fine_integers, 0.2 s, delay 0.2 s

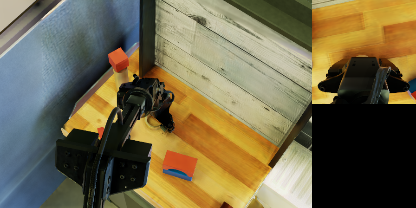R 371 171 15, 16 -2 -99, -16 -99 0, 51. Camera 75 -68 843, 35 28 -89, 64 -77 0
37111,17116,1457,31110,-2448,2587,5136

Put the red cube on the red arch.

35346,17175,5820,31142,-2647,2510,5197
